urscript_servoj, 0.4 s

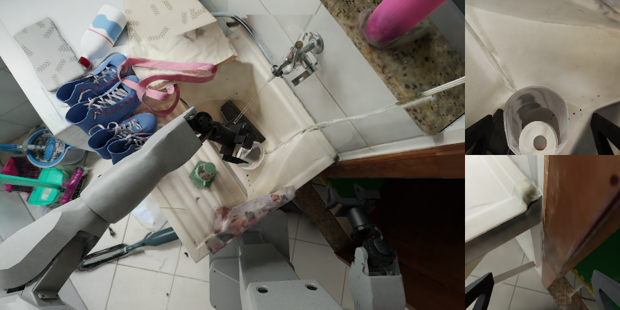R joints 39 -3 -4 138 -5 -48 -1, 360 -254 273, 78 -3 -62, -2 -100 2, 89. L joints 57 47 -85 -89 34 -3 61, 500 57 257, -30 -75 -58, -93 37 0, 89. Camera 410 147 933, 11 -5 -99, -3 -100 4
servoj([0.6761, -0.0597, -0.0751, 2.4011, -0.0887, -0.8298, -0.0195]) # right
rq_move(2) # right
servoj([0.9994, 0.8273, -1.4776, -1.5468, 0.6009, -0.0568, 1.0670]) # left
rq_move(3) # left

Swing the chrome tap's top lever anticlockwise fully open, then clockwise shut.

servoj([1.1013, 0.8670, -1.4198, -1.6705, 0.4307, -0.0279, 1.1380]) # left
rq_move(46) # left
